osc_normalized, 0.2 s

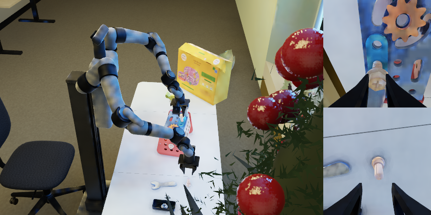R 482 -282 90, 1 0 -100, 100 -7 1, 38. L 416 55 210, 11 0 -99, -98 14 -11, 22. Camera 500 -1527 1342, -10 82 -56, 99 12 0

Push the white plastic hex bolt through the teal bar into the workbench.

[0.000, 0.000, 0.000, 0.000, 0.000, 0.000, 0.11, -0.001, 0.002, 0.003, -0.003, 0.004, 0.001, 1.00]
